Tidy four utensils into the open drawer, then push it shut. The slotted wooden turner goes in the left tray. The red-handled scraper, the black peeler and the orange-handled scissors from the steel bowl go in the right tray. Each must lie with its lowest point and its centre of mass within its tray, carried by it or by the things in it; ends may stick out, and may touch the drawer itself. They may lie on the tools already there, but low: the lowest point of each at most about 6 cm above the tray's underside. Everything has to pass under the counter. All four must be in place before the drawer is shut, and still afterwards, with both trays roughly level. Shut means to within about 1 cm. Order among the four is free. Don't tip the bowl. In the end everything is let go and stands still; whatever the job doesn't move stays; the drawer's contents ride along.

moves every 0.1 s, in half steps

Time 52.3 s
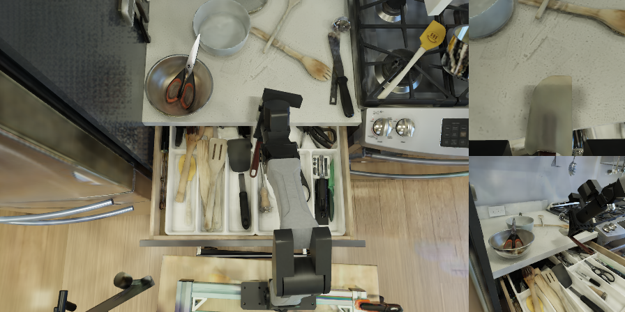C577 R526735324497572569598516486015

R528448446527480499490
R527452447527478499490
R527456447526478498490
R527468447526478498490
R525478448527478496490
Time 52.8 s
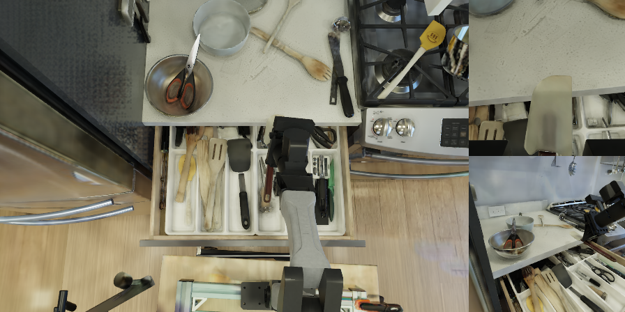C577 R532736308490571570598518496015

R522500454524480496490
R521514464524480496490
R516528485526484495490
R513536502528486495490
R509540521528490495490
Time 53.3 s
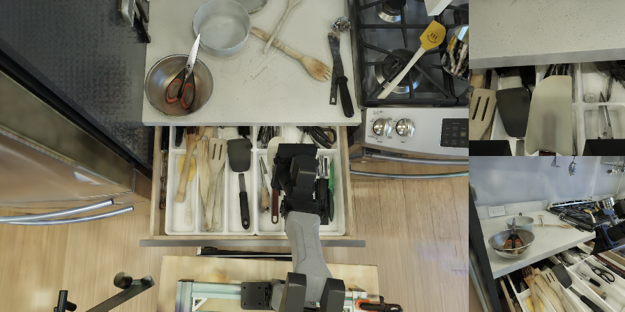C577 R534748296484571568598518504015

R509548536528492495490
R510552540527496496490
R510550543528496495490
R511546547528498495490
R513542548530498494490
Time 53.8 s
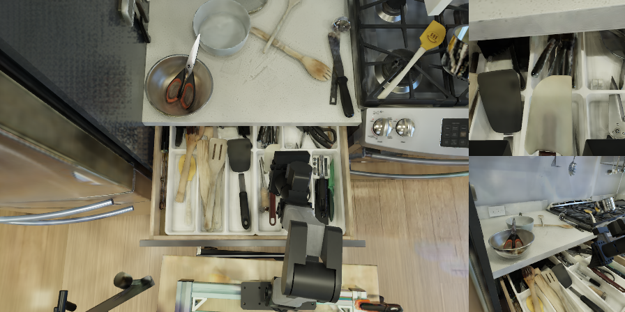C577 R534767295482572567598519505015

R511514547530498494490
R512506544530498494490
R512502541530498494490
R510504537527498494490
R511500526523498495490
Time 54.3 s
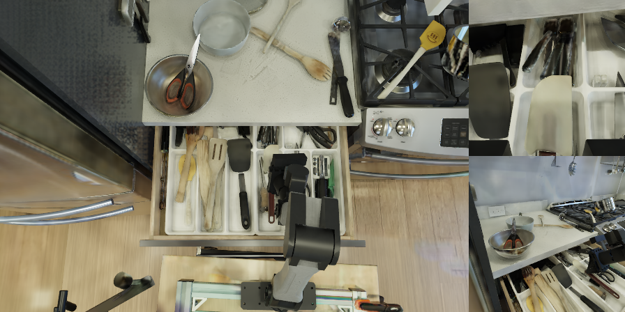C577 R534776297483570569598518506015

R509492524523498495490
R511490523523498495490
R509492519521498496490
R509488516518498496490
R509486516518498496490
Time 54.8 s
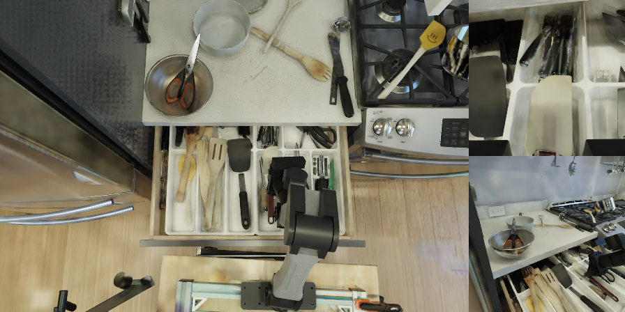C577 R534779297483568571598518507015

R509486519518500496490
R509486519517500498490
R510490513516500496490
R508492512514500498490
R510492510514500498490
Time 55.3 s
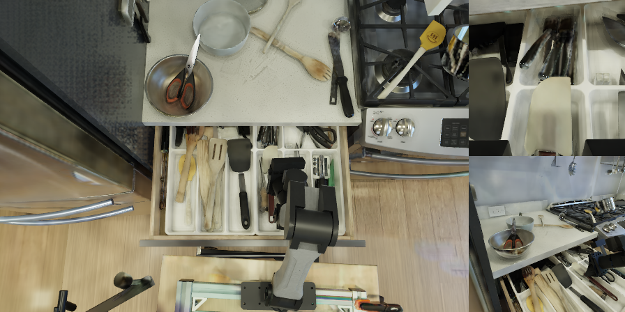C577 R534780298483566573598517508015

R510492507511500497490
R510492505509500497490
R510492502507500496490
R510494502507500496490
R510494502507500496490
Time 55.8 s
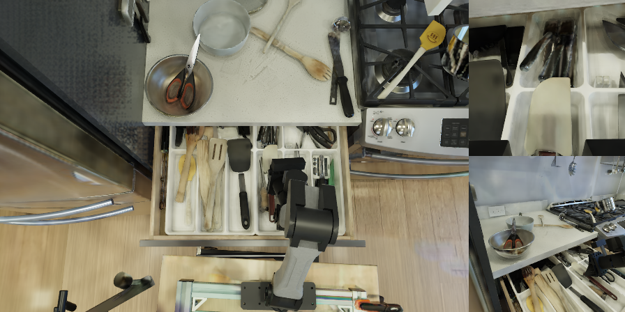C577 R534780298483565574598517508015

R508494503506500497490
R506492503
R503492506
R501492507
R501492507
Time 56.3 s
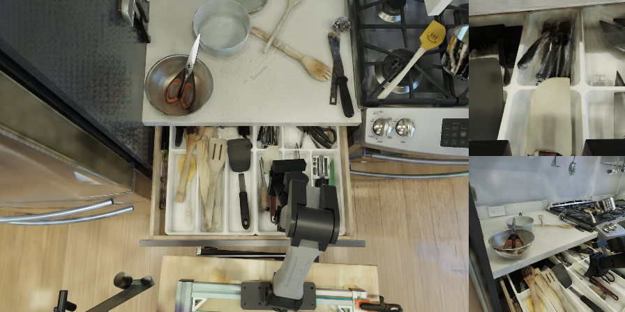C577 R535780298483564575598516508015

R501492507
R500494506
R500494506
R498494504
R500496503
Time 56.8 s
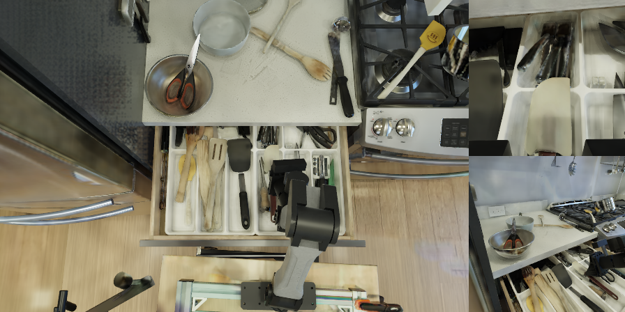C577 R535780298483564575598516508015

R500496503
R500496503
R500496503
R500496503
R500496503
R500496503
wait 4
R500498503501500501514
R500498503500500500511
R500498500500500500510
hold
hold
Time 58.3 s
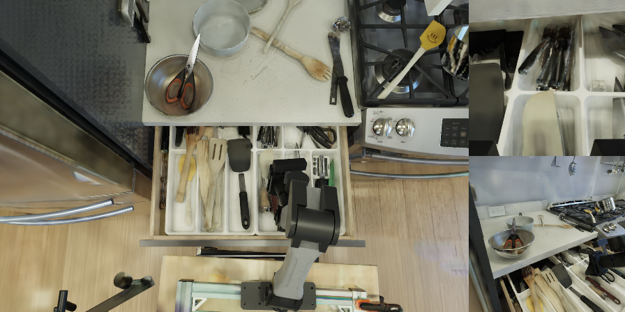C577 R535779299483563576598516509024

R500504497
R500504497
R499480499
R499458499
R494434500
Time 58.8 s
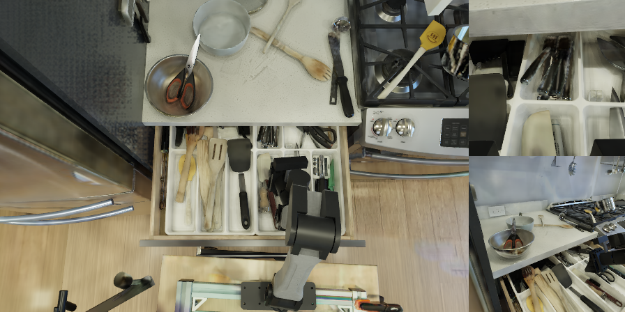C577 R536773301484560579598515509024

R489430494493502501500
R478444485487504504500
R469458482482506504500
R464466488479508504500
R468462498479512504500
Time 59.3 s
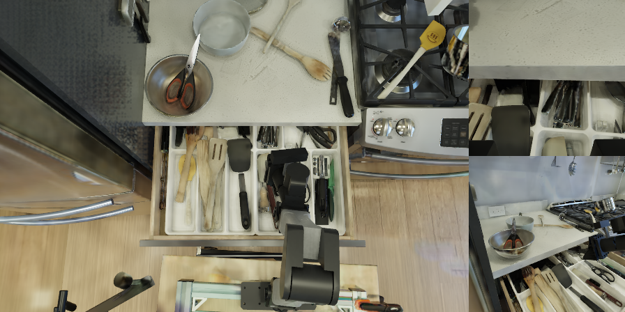C577 R531755304481556581598516512024

R476454509483516502500
R478450512484518501500
R477450511484518501500
R477450508484518501500
R477452511484518501500
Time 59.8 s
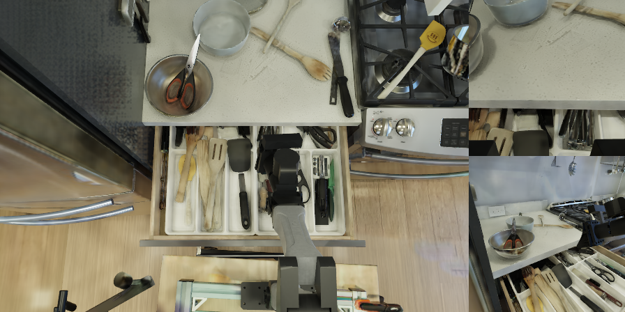C577 R524740310483555582598518508024

R476450512486518500500
R474452516486518500500
R471454519486518500500
R467458523487520498500
R464462526489520500500
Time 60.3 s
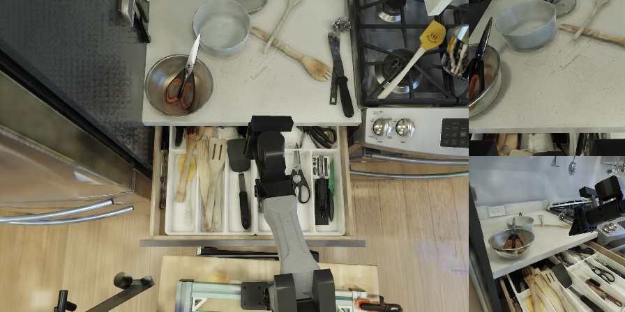C577 R515725317486554583598519504024

R460472530490522498500
R461484534487522498500
R458502540486524497500
R456514541486524497500
R454522541486526497500
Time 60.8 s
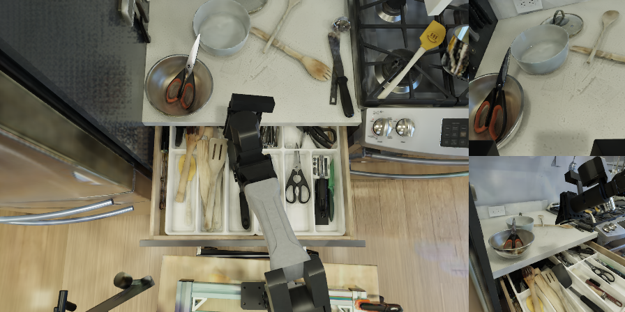C577 R504715327490551585598522498024

R451524544489526497500
R452526548489526497500
R451528550492526497500
R452530551493526496500
R451532550493526496500
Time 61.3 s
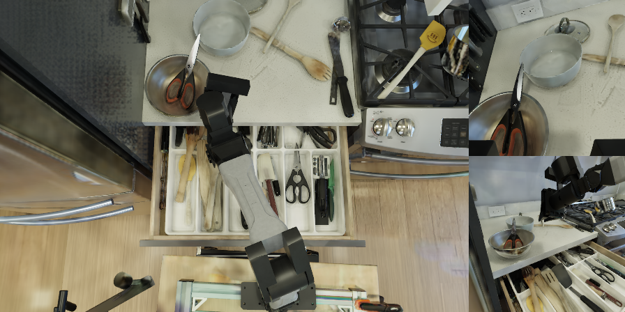C577 R490713339497550587597524490024

R451538550493524496500
R449540548493524496500
R451552547492522494500
R452560545490520493500
R472560526489516491500
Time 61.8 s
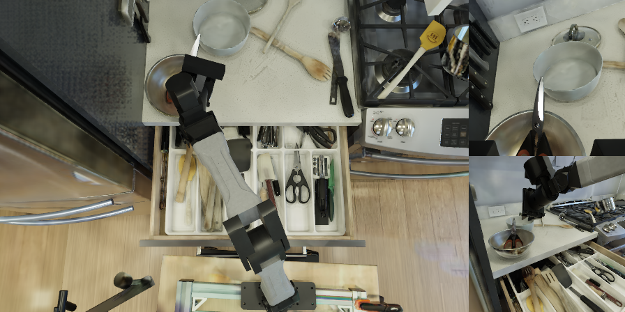C577 R478714351502547588595526483024

R478566518489514491500
R483566514489512491500
R478564521490510493500
R478562515490510493500
R483562508489508491500
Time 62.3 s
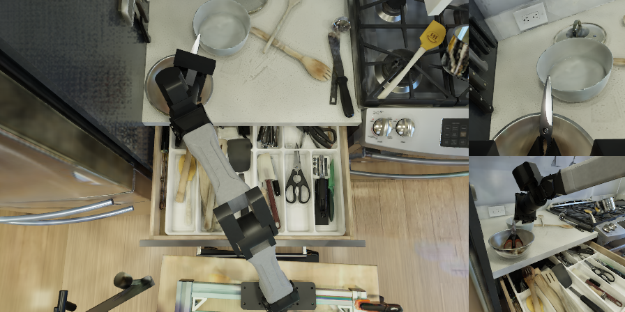C577 R473718356505548588595526481024

R486560505489508491500
R489558503489508491500
R490558501490508493500
R490560501489506491500
R489560500489506491500
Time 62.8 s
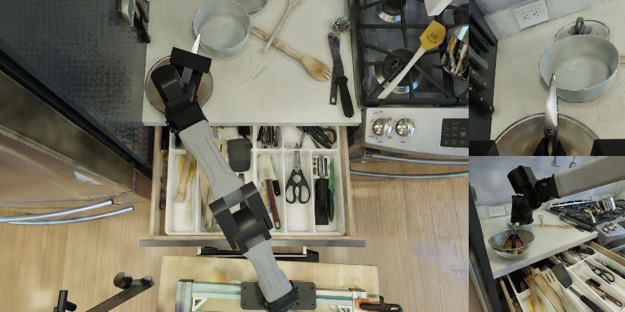C577 R471721358505548588594526480024

R490558501490506493500
R493554496490506493500
R496552493490506493500
R497548494492506491500
R497546494492506491500
R497546494492506491500
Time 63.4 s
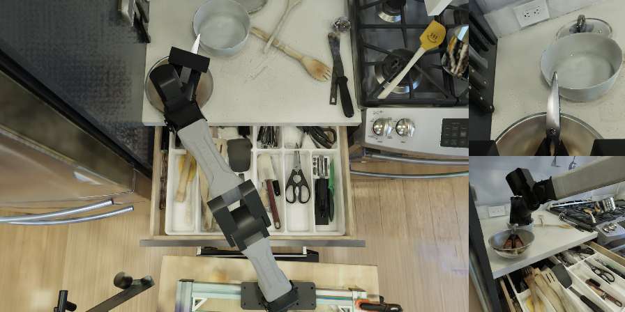C577 R470722359506548588594526480024

R497546494492506491500
R499544490490506493500
R503532492492504494500
R504512496
R504494502
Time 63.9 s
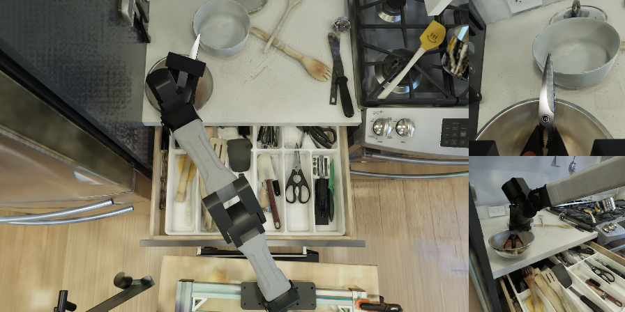C577 R470729357510552585595520476024

R503488506
R501490504
R500492503
R500494503
R500494503
R500494503
R500494503
R500494503
R500494503
R499496501
R497496500
R497496500
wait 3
R502502514503502497521
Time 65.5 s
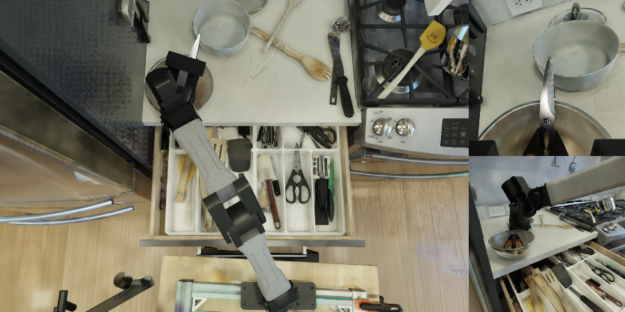C577 R469728358510552585595521476029

R505506528504504493521
R507514540506504489511
R513536540502506484500
R520556533498506480500
R525562532495506480500
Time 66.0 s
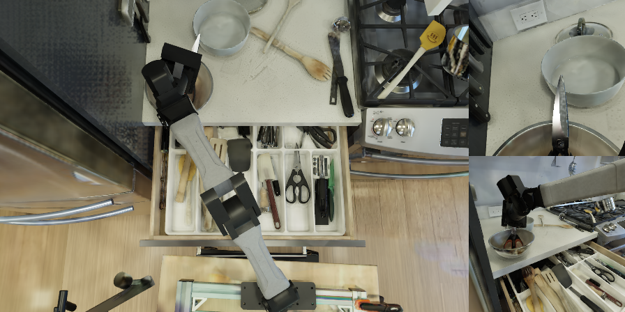C577 R467727365512546588595522476045

R528558529495506480500
R528550526495506483500
R528550521495504483500
R526550516493504484500
R522550509491502484500
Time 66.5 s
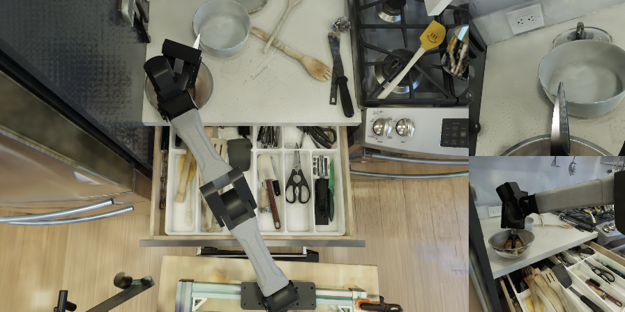C577 R468730371515543589595520475045

R521550508492502486500
R521550505490502487500
R522550506490502487500
R522552509490502487500
R522554506489502486500
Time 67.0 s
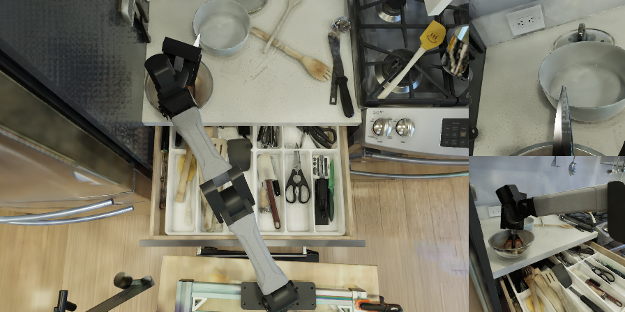C577 R469731374515542590595519475045

R523554503488502487500
R521552496488502487500
R521550493488502487500
R520546492488502487500
R520546492489502488500
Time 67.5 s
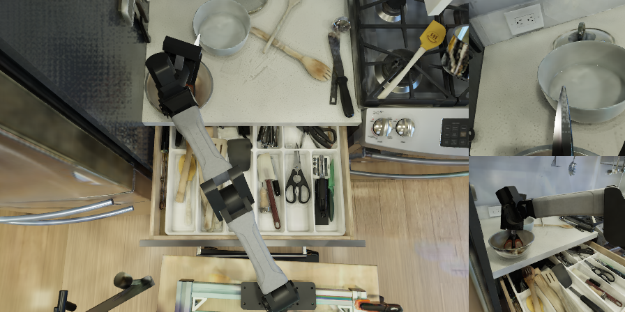C577 R469733375515542589595519475045

R520544492489502488500
R520546492489502488500
R519544493489502488500
R517540492489502491500
R512534492492500494500
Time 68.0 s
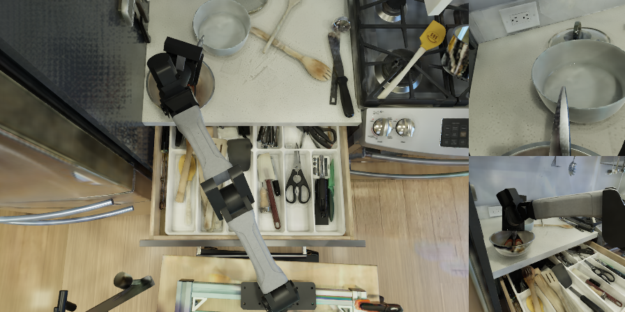C577 R471735375518543589595515473045

R505528490492500497500
R500522492494498497500
R495518491496498498500
R495516491
R492510494
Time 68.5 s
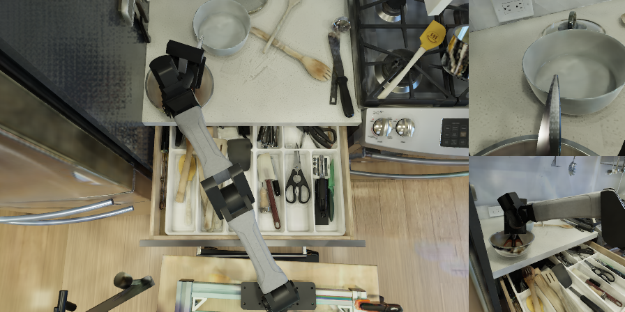C577 R473740374520546586595511472045

R491490503
R490482507504498504500
R493482507504498504500
R493482507504498504500
R493482507504498504500
R493482507504500504500
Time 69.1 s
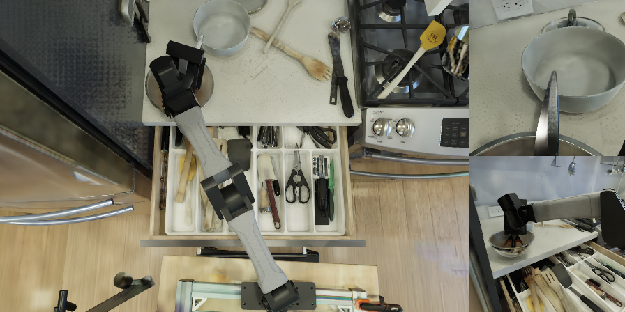C577 R473740374520546586595511472045

R494484506
R496490504
hold
hold
hold
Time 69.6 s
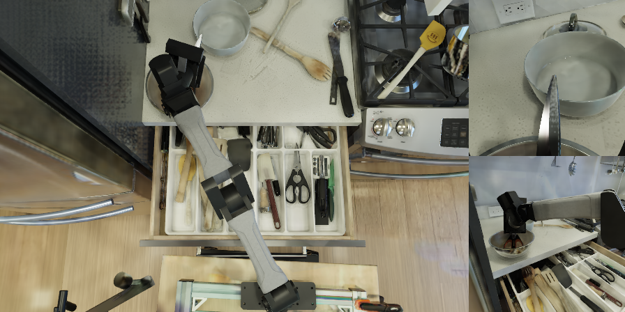C577 R472738375520545587595512472045

hold
R500498500501500501460
R500498500501500501460
R500500500500500500468
R500500500500500500480
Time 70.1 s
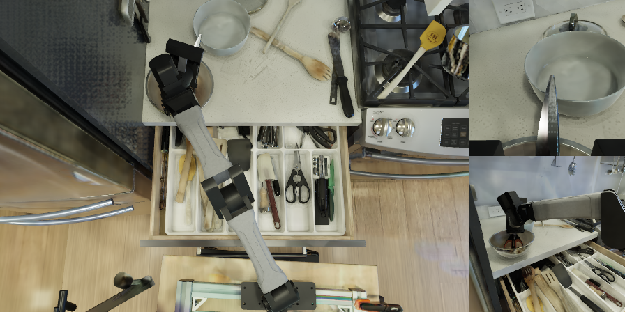C577 R472738375519546587595512472020

R500498500500500500480
R500500500500500500480
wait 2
R501476499504500502490
R501452499508500503490
R503424497513498505490
R503396494515498507490
R502366496520498509490
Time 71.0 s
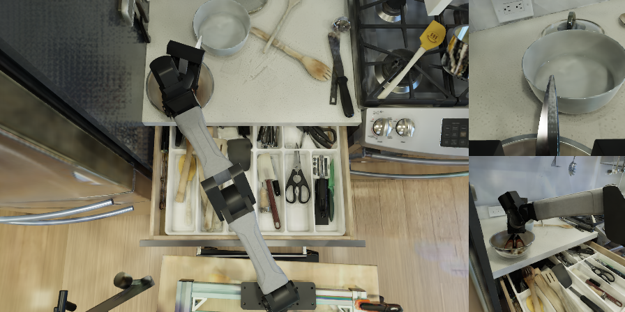C577 R473738373520546586595512472020

R497340503527498513490
R494346508527498513490
R497334508529500514490
R497330506531500515490
R497352506528500512490
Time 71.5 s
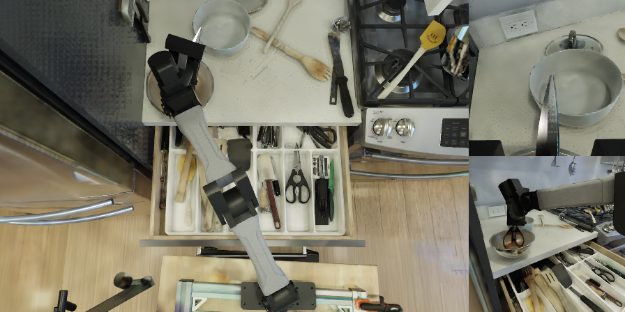C577 R473726373518542589595516473020

R498338504529500514490
R498356504527500513490
R500344503529500514490
R500354503527500513490
R504334499528498515490
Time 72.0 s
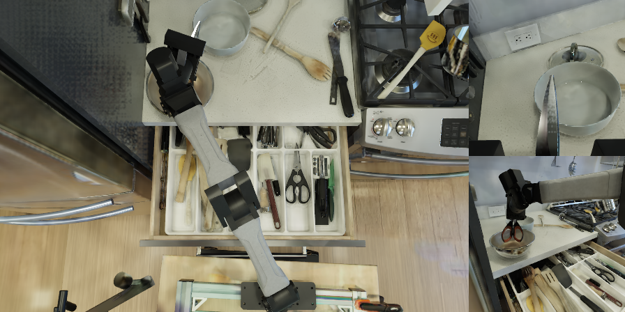C577 R473719373517539590595519474020

R504342499527498513490
R501352499525498512490
R504340493525498512490
R504354493524498511490
R523352475517494509490
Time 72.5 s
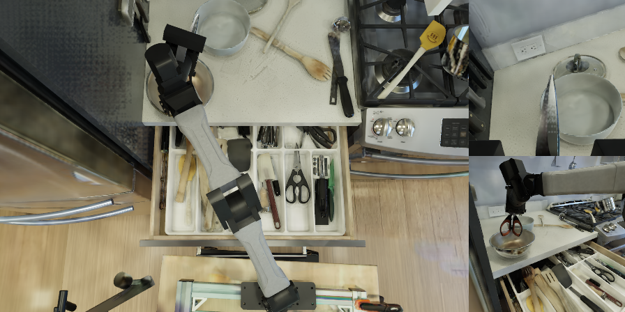C577 R473711373515536592594522476020

R523362478514494509490
R539364463508490506490
R555388453499488501490
R570420437485482495490
R575440431479480490490
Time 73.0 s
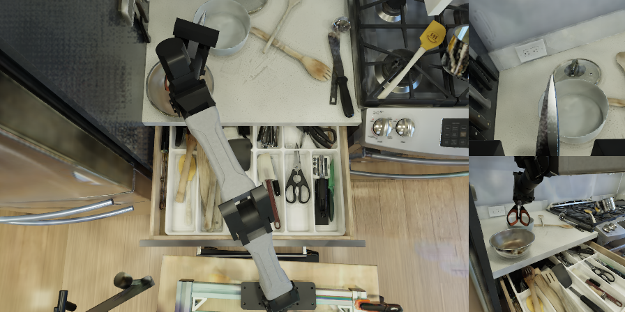C577 R480700366509541591595522480020

R576454426475478488490
R569462421473476487490
R564466420473474487490
R563466415472474485490
R566466415472476485490
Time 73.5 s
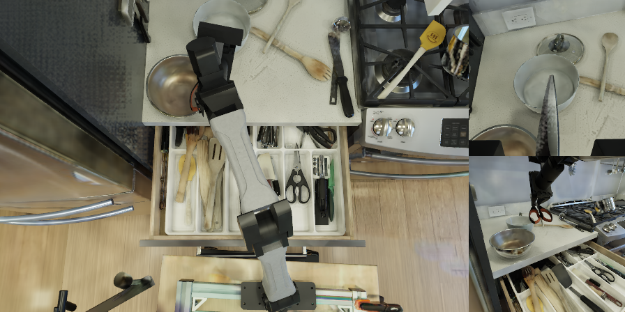C577 R494701354504559581598512487020

R567466414474478484490
R569470413474478484490
R569476413475478482490
R569478413476480484490
R569482413479482484490
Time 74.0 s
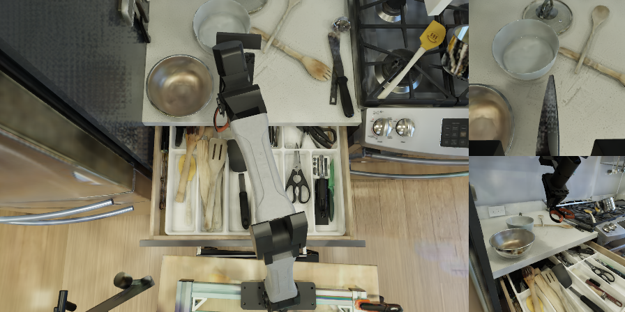C577 R507703342503574568600501494020

R569484416482482484490
R569486418485484487490
R567486423489484488490
R567488425493486490490
R564488428496488490490
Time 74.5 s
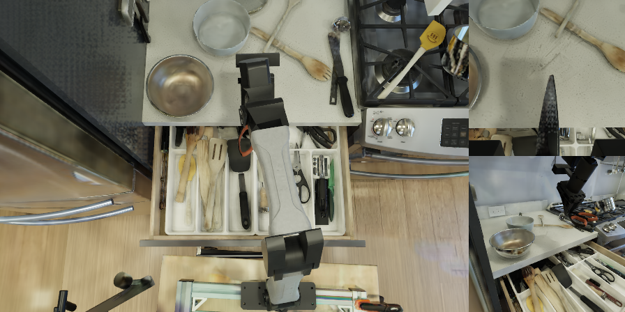C577 R520709327505583556600494500020

R561490434499488490490
R560492441503488492490
R558496448506488494490
R559498458513490496490
R558496465516490496490
